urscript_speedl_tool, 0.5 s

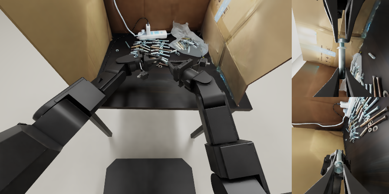R 104 403 390, -55 23 80, 22 97 -12, 15. L 62 418 437, 98 -8 21, 12 97 -20, 10. Base. Camera 555, 0 87 50, 100 0 0

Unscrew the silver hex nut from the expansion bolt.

speedl(in_tool([0.005, -0.005, -0.005, 0.00, 0.02, -2.08]), a=5) # right
rq_move(255) # right
speedl(in_tool([0.001, 0.000, 0.003, 0.00, 0.00, 0.00]), a=5) # left
rq_move(255) # left
set_base([0.000, 0.000, 0.000])
